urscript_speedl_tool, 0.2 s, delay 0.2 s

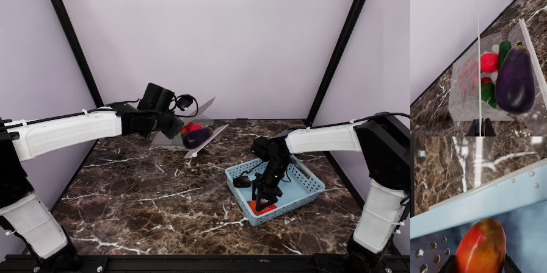R 172 610 365, -35 87 -35, -3 36 93, 45. L -108 416 576, 25 58 77, 72 42 -55, 1. Camera 658, -1 64 77, 100 1 0

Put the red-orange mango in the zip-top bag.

speedl(in_tool([0.132, 0.071, -0.176, -0.34, 0.09, -0.44]), a=5) # right
rq_move(163) # right
speedl(in_tool([0.000, 0.000, 0.000, 0.00, 0.00, 0.00]), a=5) # left
rq_move(255) # left
